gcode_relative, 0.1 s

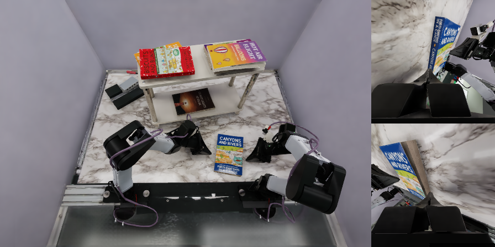R 153 -273 37, 21 50 -84, -28 -79 -54, 0. L 191 -79 31, 9 -82 -57, 7 -56 82, 0. Camera -110 43 851, 49 -1 -87, -1 -100 0

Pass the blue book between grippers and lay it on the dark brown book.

T1 G91 G1 X-0.1 Y0.4 Z0.5 A0.1 B0.1 C-0.1 S0.0
T2 G91 G1 X-0.3 Y0.0 Z-0.1 A0.0 B0.3 C0.0 S0.3
